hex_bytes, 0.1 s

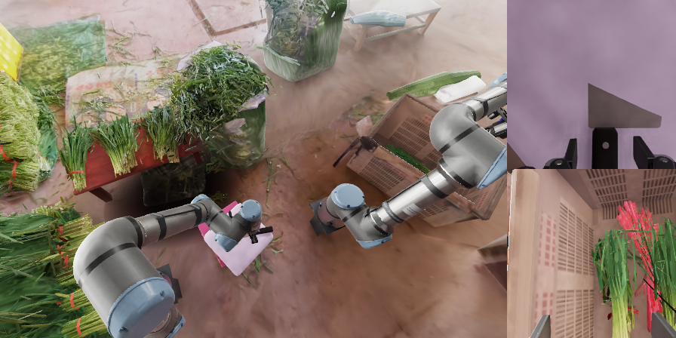R 952 884 606, -43 90 5, 67 27 69, 88. L -9 1098 267, 0 100 0, -20 0 98, 53. Camera 1347, 0 88 48, 100 0 0

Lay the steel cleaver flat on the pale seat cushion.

8008008008008008000007FB7FF6D2800800800651
